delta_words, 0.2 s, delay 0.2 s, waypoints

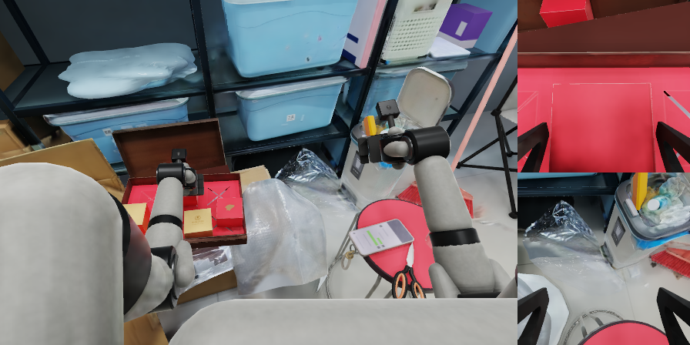R 326 454 537, 11 65 75, 98 -19 2, 89. L -251 641 555, -14 82 56, 99 8 13, 88. Base. Camera 697, 0 72 70, 100 1 0

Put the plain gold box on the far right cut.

R away 1 tipaway 0 close 1 L up 22 away 9 tipaway 0 open 1 B500500500
